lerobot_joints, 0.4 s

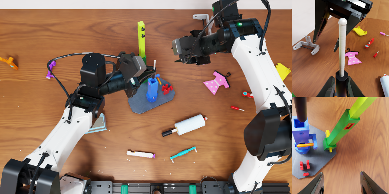R joints 12 113 104 -62 -44 -93, 414 -61 225, 11 72 -68, 91 20 36, 37. L joints -16 82 46 14 48 16, 344 25 246, 41 -88 -25, -91 -42 -2, 12. Camera 29 36 909, 33 0 -94, 0 -100 0
{"right_j1.pos": 11.6, "right_j2.pos": 112.9, "right_j3.pos": 104.0, "right_j4.pos": -61.6, "right_j5.pos": -43.6, "right_j6.pos": -92.8, "right_grip.pos": 41, "left_j1.pos": -16.0, "left_j2.pos": 81.8, "left_j3.pos": 45.8, "left_j4.pos": 14.4, "left_j5.pos": 47.8, "left_j6.pos": 16.0, "left_grip.pos": 13}

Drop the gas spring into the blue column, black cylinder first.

{"right_j1.pos": 11.6, "right_j2.pos": 112.9, "right_j3.pos": 104.0, "right_j4.pos": -61.6, "right_j5.pos": -43.6, "right_j6.pos": -92.8, "right_grip.pos": 40, "left_j1.pos": -16.6, "left_j2.pos": 81.6, "left_j3.pos": 42.4, "left_j4.pos": 18.1, "left_j5.pos": 45.9, "left_j6.pos": 14.0, "left_grip.pos": 0}
